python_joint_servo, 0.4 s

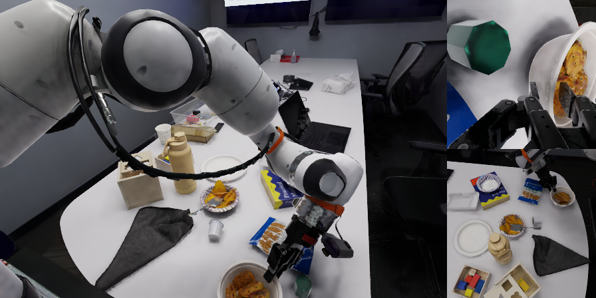R joints -26 60 -20 -85 10 100 -108, 340 -354 54, -58 36 -73, -62 38 69, 29. Camera 22 -399 620, 77 38 -52, 41 -91 -6
arm.servo_j([-0.458, 1.049, -0.343, -1.488, 0.180, 1.746, -1.889])
arm.gripper.move(0.029)

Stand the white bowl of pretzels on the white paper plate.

arm.servo_j([-0.449, 1.025, -0.344, -1.539, 0.183, 1.790, -1.890])
arm.gripper.move(0.030)
